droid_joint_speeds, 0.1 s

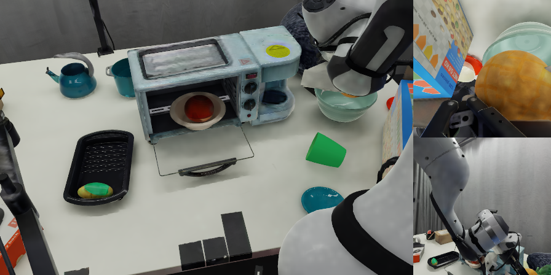R joints -37 19 16 -122 -76 153 85, 597 -266 172, 30 -52 -80, 69 70 -20, 71. Camera -109 197 722, 72 -9 -69, -15 -99 -4

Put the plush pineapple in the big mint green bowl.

[0.03, 0.22, -0.07, 0.27, -0.16, 0.04, 0.20, 0.64]
